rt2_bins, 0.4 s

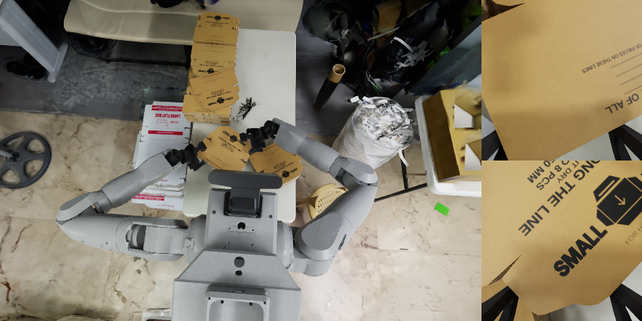R 503 -14 137, -10 49 -87, 96 27 4, 79. L 417 232 126, 33 -43 -84, -80 -60 -1, 81. Camera -5 6 1470, 30 1 -95, 8 -100 1

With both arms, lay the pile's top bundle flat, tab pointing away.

0 144 168 124 124 126 168 39 117 152 125 129 128 172 31
